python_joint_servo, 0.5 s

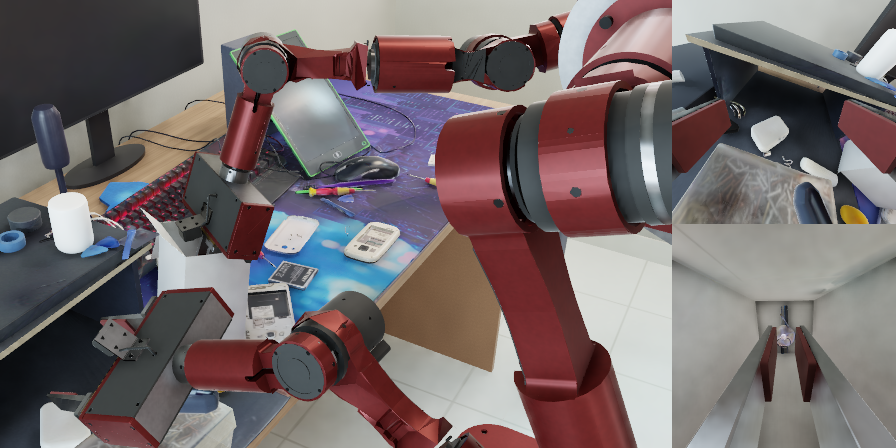R joints 163 -130 -85 -16 -8 73 -24, 504 201 103, 18 30 -94, 86 -50 0, 15. L joints -68 -97 104 -140 20 53 -24, 467 432 147, 93 3 -38, 14 -95 28, 92. Camera -88 859 716, 44 -73 -52, -86 -51 0
right.servo_j([2.842, -2.268, -1.478, -0.279, -0.137, 1.280, -0.425])
right.gripper.move(0.015)
left.servo_j([-1.192, -1.686, 1.816, -2.450, 0.348, 0.917, -0.421])
left.gripper.move(0.092)

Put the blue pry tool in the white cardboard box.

right.servo_j([2.855, -2.290, -1.469, -0.485, -0.141, 1.493, -0.433])
left.servo_j([-1.196, -1.683, 1.816, -2.456, 0.345, 0.925, -0.421])
